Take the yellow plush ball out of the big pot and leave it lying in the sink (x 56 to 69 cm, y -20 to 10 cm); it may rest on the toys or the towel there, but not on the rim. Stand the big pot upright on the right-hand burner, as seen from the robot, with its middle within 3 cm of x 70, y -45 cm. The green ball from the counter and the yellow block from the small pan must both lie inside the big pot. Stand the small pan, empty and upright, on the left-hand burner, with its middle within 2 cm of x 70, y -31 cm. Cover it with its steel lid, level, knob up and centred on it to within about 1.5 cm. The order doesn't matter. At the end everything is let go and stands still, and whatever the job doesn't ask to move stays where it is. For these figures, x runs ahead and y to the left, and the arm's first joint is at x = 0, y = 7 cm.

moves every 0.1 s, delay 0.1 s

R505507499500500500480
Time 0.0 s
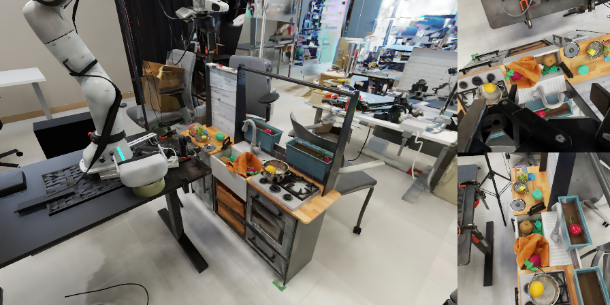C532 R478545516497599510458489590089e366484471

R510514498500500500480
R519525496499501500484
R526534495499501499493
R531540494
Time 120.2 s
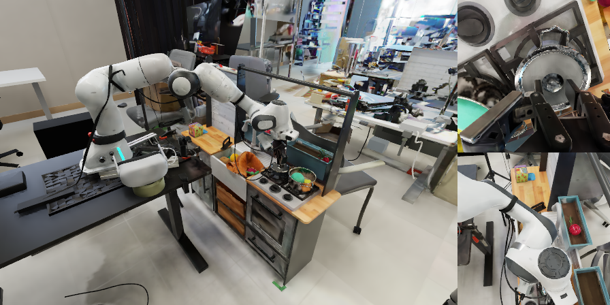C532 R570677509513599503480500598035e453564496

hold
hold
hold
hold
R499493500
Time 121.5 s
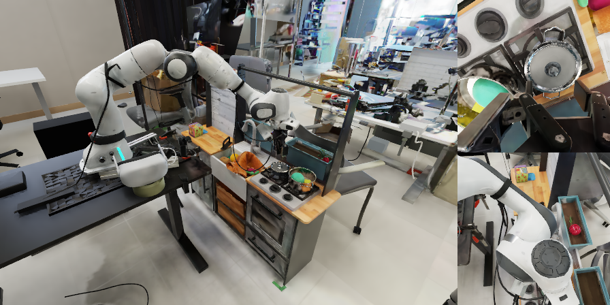C532 R568661505513599503480500598060e451547496

R487478478500500500525
R491487486500500500516
R495494492500500499507
R499499496
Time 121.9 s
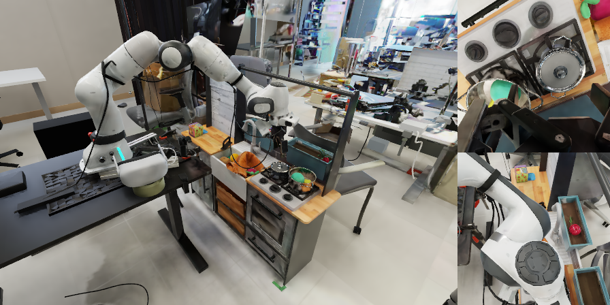C532 R564654499512599503480499598089e449538494

R501501497
R503501498
R504500498
R504499499
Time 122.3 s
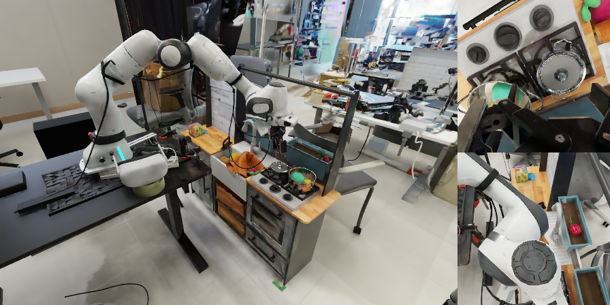C532 R563654499512599503480499598089e449537493

R503499499
R502499499
hold
hold
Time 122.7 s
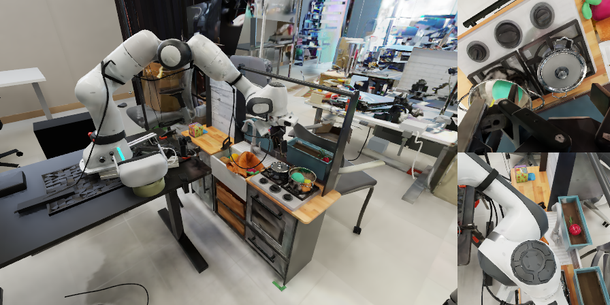C532 R564654498513599503480500598089e449537493

hold
hold
hold
hold
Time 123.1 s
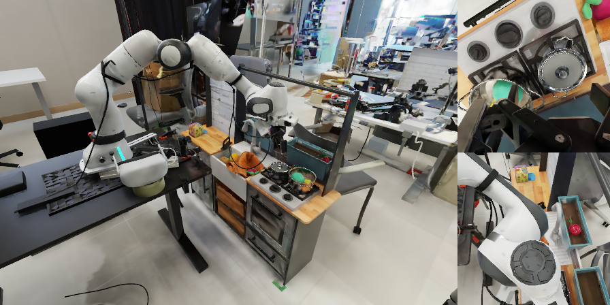C532 R564654498513599503480500598089e449537493

hold
hold
hold
hold
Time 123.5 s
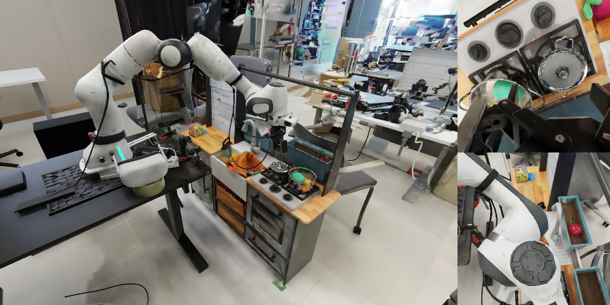C532 R564654498513599503480500598089e449537493

hold
hold
hold
hold
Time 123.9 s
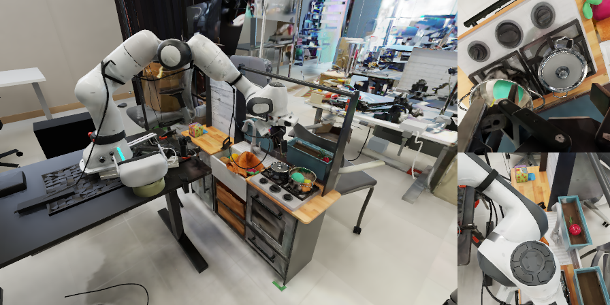C532 R564654498513599503480500598089e449537493

done
